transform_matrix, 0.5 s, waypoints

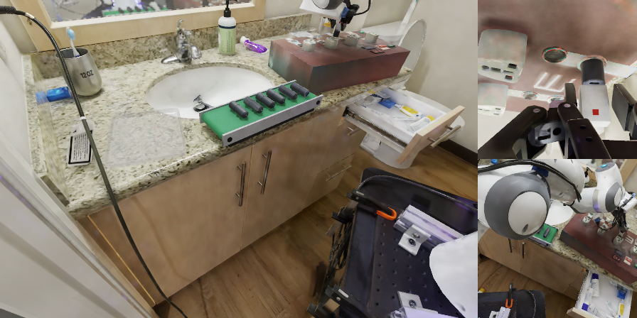R 676 409 131, 60 -20 -77, 32 95 0, 35. Camera -309 314 354, 65 30 -70, 45 -89 4
matrix: -0.732 0.316 0.604 0.676 0.240 0.949 -0.204 0.409 -0.638 -0.004 -0.770 0.131; gripper: 0.035

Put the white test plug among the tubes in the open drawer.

matrix: -0.730 0.314 0.607 0.677 0.241 0.950 -0.200 0.411 -0.639 0.001 -0.769 0.138
